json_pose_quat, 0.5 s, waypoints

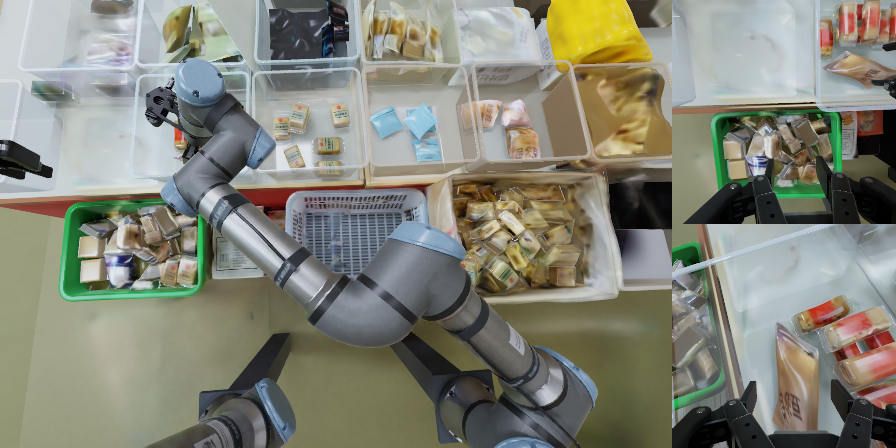R 723 377 81, 8 45 -89, 94 -32 -8, 77. L 588 585 272, 0 0 -100, 0 -100 0, 47. Camera 381 37 728, 17 -4 -98, -6 -100 3
{"right": {"position": [0.723, 0.377, 0.081], "rotation": [0.168, -0.794, -0.559, -0.168], "gripper": 0.077}, "left": {"position": [0.588, 0.585, 0.272], "rotation": [0.000, -1.000, -0.001, -0.002], "gripper": 0.047}}

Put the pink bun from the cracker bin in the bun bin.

{"right": {"position": [0.727, 0.377, -0.003], "rotation": [0.163, -0.798, -0.557, -0.163], "gripper": 0.078}, "left": {"rotation": [0.000, -1.000, -0.002, -0.001]}}
